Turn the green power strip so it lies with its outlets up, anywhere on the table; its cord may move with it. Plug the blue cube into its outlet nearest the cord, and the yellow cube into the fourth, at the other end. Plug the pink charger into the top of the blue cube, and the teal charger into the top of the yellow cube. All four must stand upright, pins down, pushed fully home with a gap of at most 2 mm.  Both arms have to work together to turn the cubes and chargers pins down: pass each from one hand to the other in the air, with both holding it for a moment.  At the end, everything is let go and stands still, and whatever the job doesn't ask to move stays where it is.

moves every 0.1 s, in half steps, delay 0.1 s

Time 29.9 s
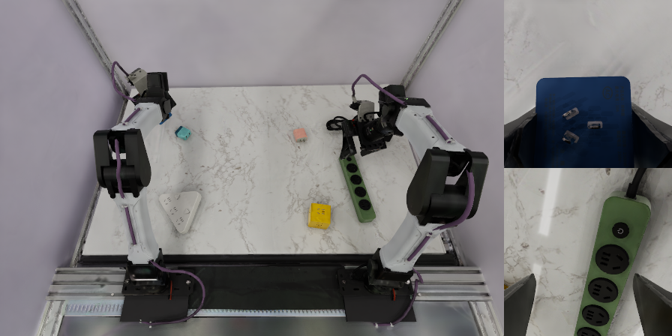C560 R578690374465589528592527530079 L410690427448557564572488568061

R397468516518488531500 L564506462504506464490
R411470511516490527500 L554502469504506470490
R409464515518488527500 L558488475508506468490
R409460517520488529500 L563484478508506464490
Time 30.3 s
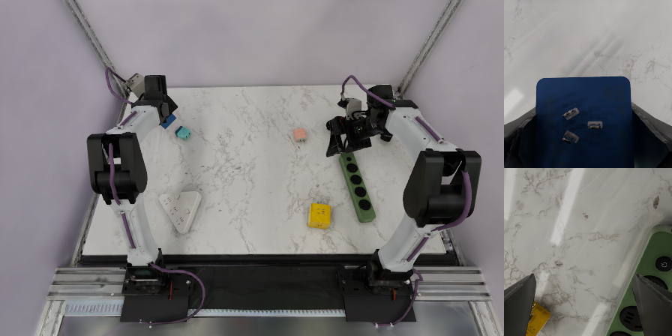C560 R566688376454584530586534537079 L415690421456562565570478568061

R399458520520486533500 L572488468508506460490
R413464513516488529500 L564494474506506466490
R411460515518488529500 L566494472506508466490
R409462515518488531500 L568494474506508464490
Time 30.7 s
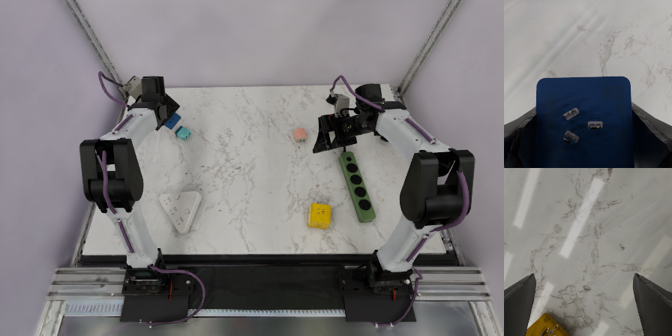C560 R555686379444576533580540544079 L421686417466565568567466566061

R397462516520486533500 L572496466506508462490
R411462513516486529500 L564494476506508468490
R409462513520486531500 L565492478508508464490
R409462515522484533500 L569490480508510460490
